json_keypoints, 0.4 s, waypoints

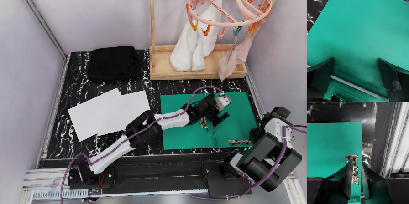R 120 -458 42, -4 -31 -95, -100 2 4, 18. L 298 -329 21, 33 -83 -44, -93 -37 1, 91. Camera -104 20 899, 48 -1 -88, -4 -100 -1
{"right": {"points": [125.3, -420.3, 155.7, 139.4, -457.9, 41.0, 101.4, -457.4, 42.4]}, "left": {"points": [258.0, -228.6, 73.6, 246.5, -349.3, 21.0, 349.1, -308.1, 20.1]}}

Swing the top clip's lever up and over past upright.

{"right": {"points": [126.9, -438.7, 158.9, 145.1, -453.8, 39.8, 107.1, -454.1, 40.1]}, "left": {"points": [257.8, -227.6, 60.0, 246.3, -347.3, 5.0, 349.2, -305.4, 4.5]}}
